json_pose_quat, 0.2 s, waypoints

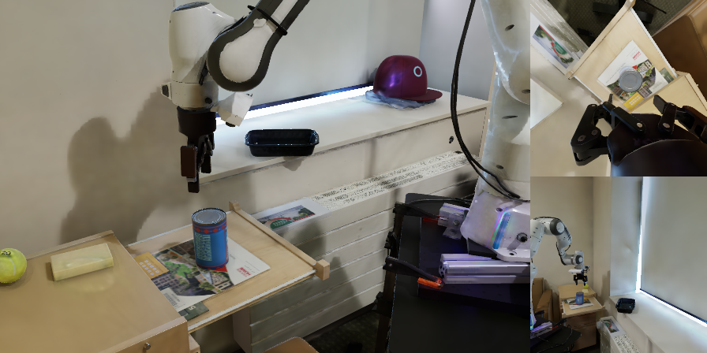R 589 99 109, 3 -3 -100, -15 99 -3, 89. Camera 178 916 514, 29 -87 -40, -95 -31 -1
{"arm": {"position": [0.589, 0.099, 0.109], "rotation": [0.012, -0.077, 0.997, -0.016], "gripper": 0.089}}

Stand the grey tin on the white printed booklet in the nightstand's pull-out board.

{"arm": {"position": [0.580, 0.101, 0.101], "rotation": [0.000, -0.086, 0.996, 0.000]}}
